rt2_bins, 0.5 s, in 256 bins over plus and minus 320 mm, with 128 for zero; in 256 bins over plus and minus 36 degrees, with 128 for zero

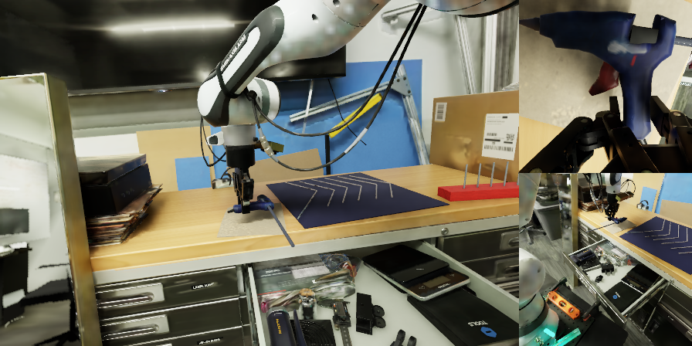R 699 199 55, -3 3 -100, -100 2 3, 31. Camera 73 357 298, 92 -31 -23, -33 -94 -7

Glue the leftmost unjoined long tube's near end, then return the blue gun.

0 128 128 119 129 128 128 255
